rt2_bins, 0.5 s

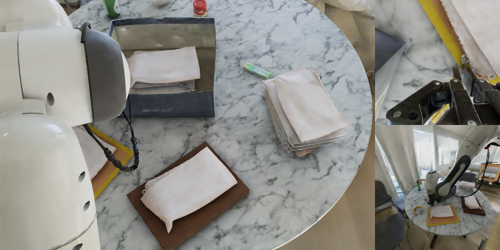R 587 226 26, 13 -2 -99, -42 90 -7, 14. Camera -10 -192 869, 55 10 -83, 5 -99 -9

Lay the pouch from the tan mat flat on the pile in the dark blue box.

0 128 128 128 128 128 128 213
